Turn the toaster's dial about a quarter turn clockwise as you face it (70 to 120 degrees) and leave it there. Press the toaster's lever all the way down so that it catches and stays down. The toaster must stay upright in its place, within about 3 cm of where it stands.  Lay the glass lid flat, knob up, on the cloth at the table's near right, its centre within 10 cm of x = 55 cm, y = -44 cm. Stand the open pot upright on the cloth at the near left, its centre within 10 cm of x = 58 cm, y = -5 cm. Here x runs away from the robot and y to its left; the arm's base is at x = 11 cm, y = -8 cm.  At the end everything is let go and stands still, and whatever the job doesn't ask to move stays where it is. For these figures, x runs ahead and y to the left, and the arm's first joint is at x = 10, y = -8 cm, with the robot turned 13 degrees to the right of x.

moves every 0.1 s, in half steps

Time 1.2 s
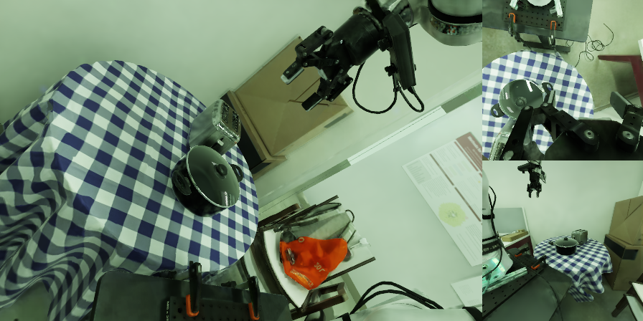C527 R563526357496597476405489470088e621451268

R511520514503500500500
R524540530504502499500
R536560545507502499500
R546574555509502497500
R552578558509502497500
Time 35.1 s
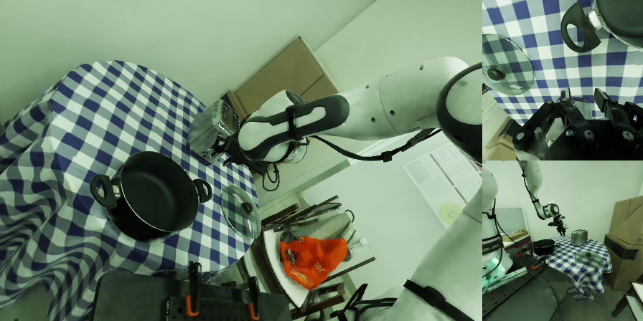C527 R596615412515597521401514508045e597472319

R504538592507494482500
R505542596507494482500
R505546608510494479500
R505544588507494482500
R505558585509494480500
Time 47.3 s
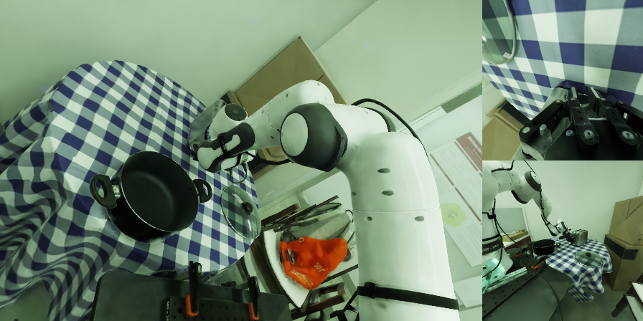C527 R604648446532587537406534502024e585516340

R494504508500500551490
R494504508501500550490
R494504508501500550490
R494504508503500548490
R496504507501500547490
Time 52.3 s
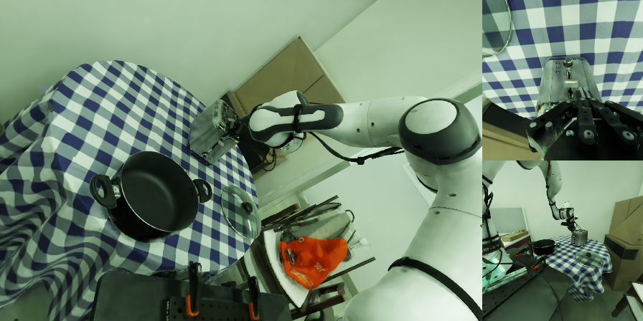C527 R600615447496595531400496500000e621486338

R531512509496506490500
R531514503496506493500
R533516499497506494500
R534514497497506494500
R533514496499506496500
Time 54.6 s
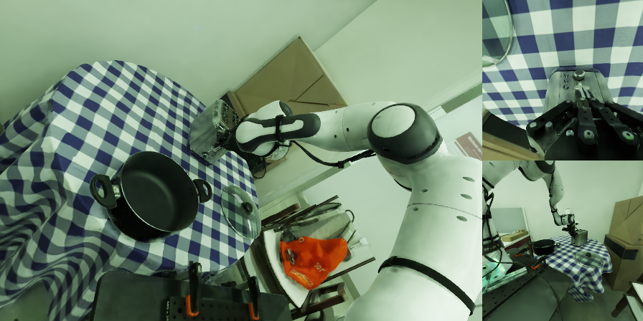C527 R604631448501596528400501501000e618497344

R497546511
R497546511
R497546511
R497546511
R497544511
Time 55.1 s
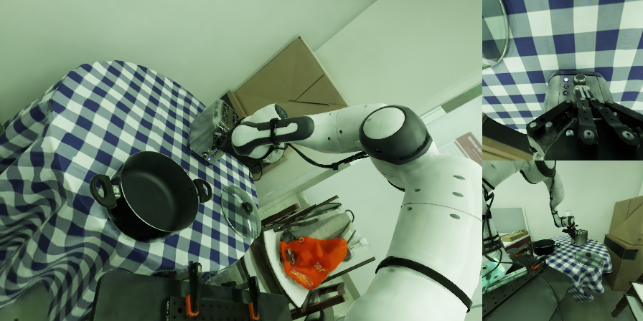C527 R604635448501596528400501500000e618500345

R497542511
R497540511
R497534511
R497534511
R497534511
R497534511
R497534511
R497534511
R497534511
R497534511
R497534511
R497510506
R497486503
R497454491
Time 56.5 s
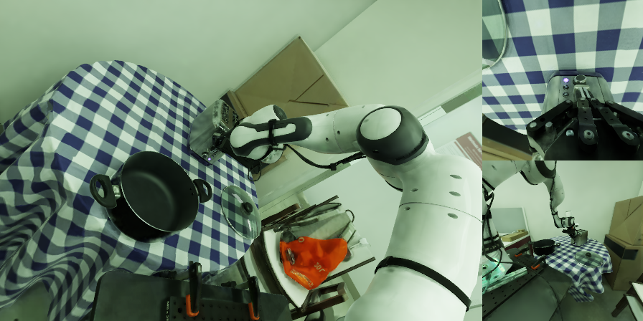C527 R604636448501596529400501500000e618500345

R497426477
R499406445
R499388417
R499382391500500503540
R498380376500500503540
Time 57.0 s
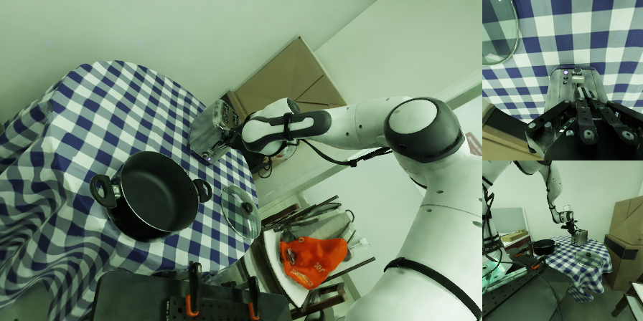C527 R604622443501595530400501500009e618488338

R498392378500500503540
R498406387500500503540
R499436414500500503540
R499460439501500501540
R500480460501500501540
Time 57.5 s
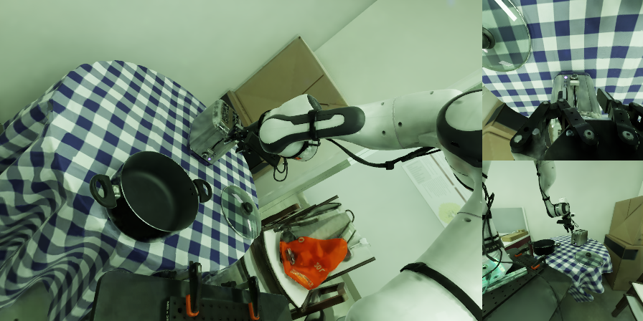C527 R604609430501596529400501501058e619474327

R499490473501500501536
R499492482503500503526
R499492484503498503516
R499490487503498503507
R501490490
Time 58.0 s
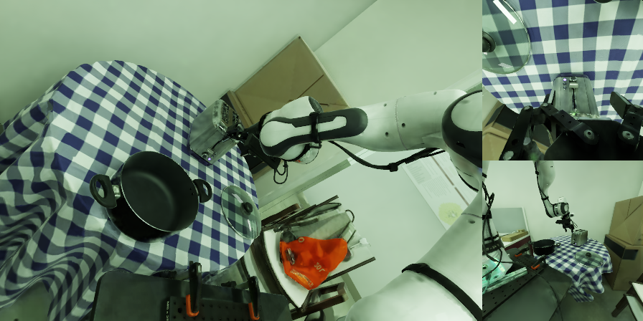C527 R604609428500596530400500500088e619473326

R503492494
R501496499
R501500501
hold
R497504503
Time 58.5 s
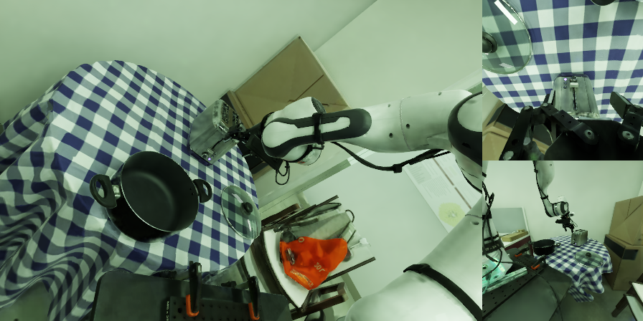C527 R604607427500595530400500501088e619472324

R497504503
R497504503
R499504504
R500504503
R500504503
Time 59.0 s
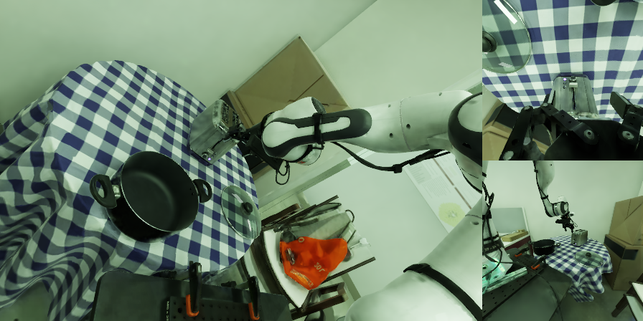C527 R604608427500595530400500500088e619472325

R500504503
R500504503
R499504504
R499502504
R499502504
R499500504
R499500504
R499500504
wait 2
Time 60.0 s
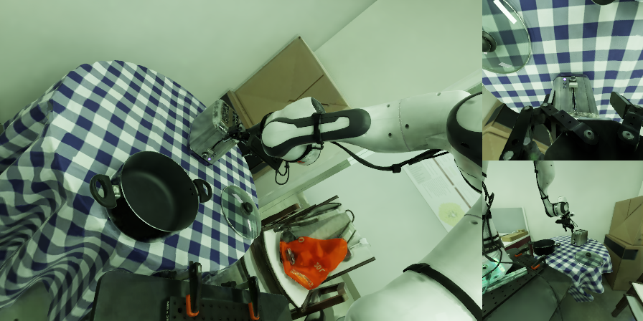C527 R604608427500595530400500500088e619472325

hold
hold
hold
hold
hold
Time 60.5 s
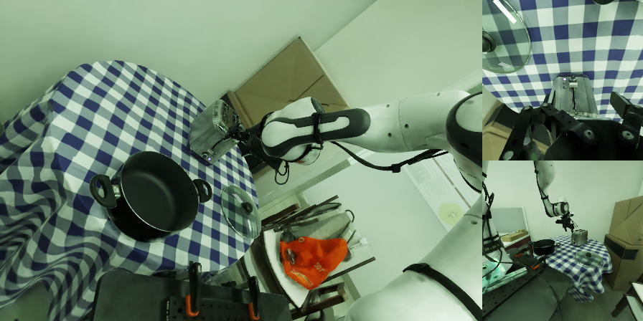C527 R604608427500595530400500500088e619472325

hold
hold
hold
hold
hold
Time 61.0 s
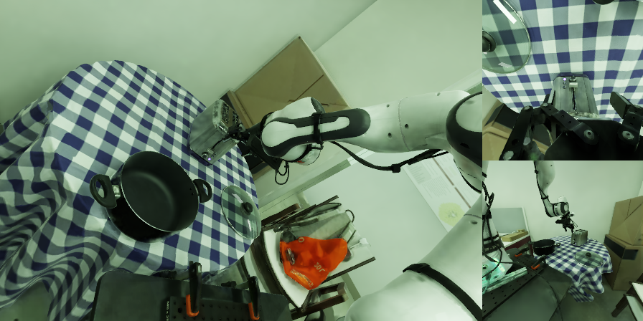C527 R604608427500595530400500500088e619472325

hold
hold
hold
hold
hold
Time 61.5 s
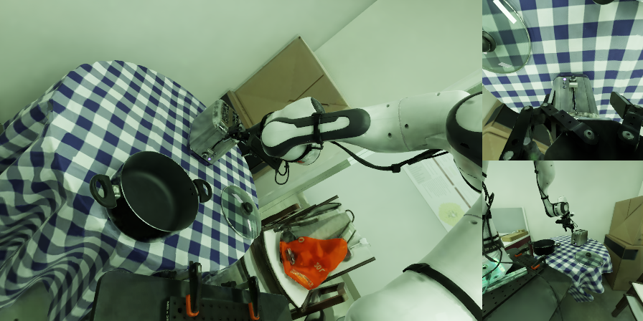C527 R604608427500595530400500500088e619472325

done
